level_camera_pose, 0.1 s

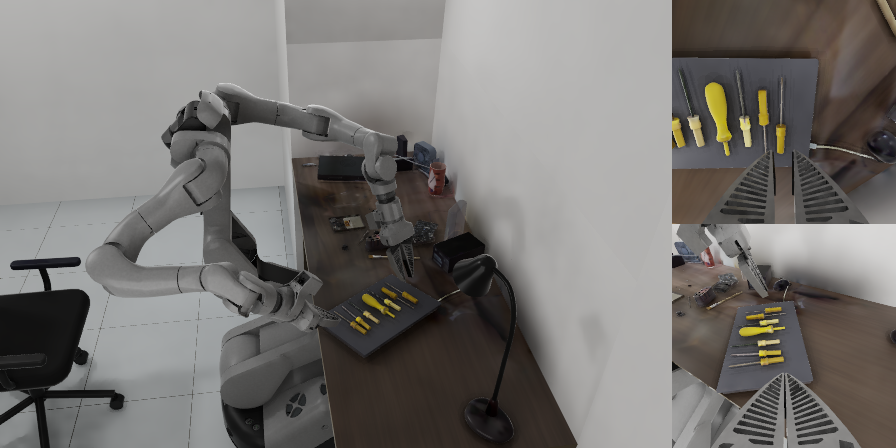R -1 1098 1154, 60 67 44, 59 0 -81, 0. L 209 1131 1384, 27 92 -29, 75 -1 66, 23. Camera 1239, 0 56 83, 100 0 0
R500774538560567544559500419000 L552783596527592471575499566023

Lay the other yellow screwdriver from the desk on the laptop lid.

R500774539560567544559500419000 L548776599525592470576500565022
